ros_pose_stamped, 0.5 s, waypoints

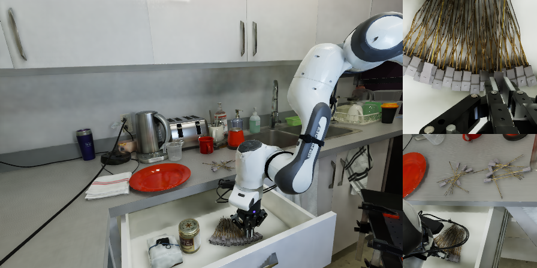R 552 137 -140, 6 -8 -100, -77 -64 1, 12. Camera 368 707 383, 51 -83 -24, -86 -51 -7
pose: {position: {x: 0.5516, y: 0.1366, z: -0.1403}, orientation: {x: 0.905, y: -0.424, z: 0.042, w: 0.024}}
gripper: {position: 0.0115}

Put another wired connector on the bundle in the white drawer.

pose: {position: {x: 0.5460, y: 0.1361, z: -0.1416}, orientation: {x: 0.904, y: -0.425, z: 0.043, w: 0.023}}
gripper: {position: 0.0000}
